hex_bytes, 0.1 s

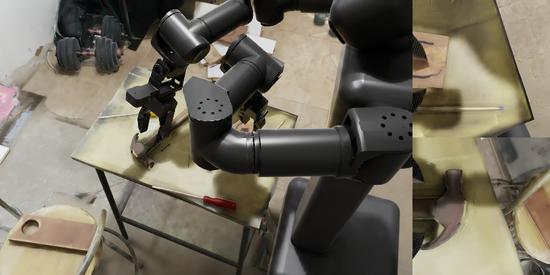R -164 969 680, -29 91 -31, -74 0 67, 55. L 135 965 721, 12 98 15, 75 0 -67, 32. Camera 1023, 0 82 57, 100 0 0

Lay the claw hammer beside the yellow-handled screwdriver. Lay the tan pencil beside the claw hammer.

8008008008008008006A4800800800800800800A9A
